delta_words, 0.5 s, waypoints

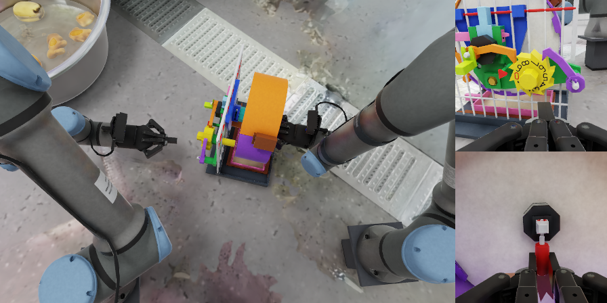R 130 808 383, -97 -1 23, 22 22 95, 14. L -146 808 330, 99 14 -2, -3 3 -100, 1. Camera 973, 3 94 34, 100 -3 0

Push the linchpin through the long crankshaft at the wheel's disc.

R up 6 away 1 tipaway 1 cw 1 close 13 L right 0 close 1
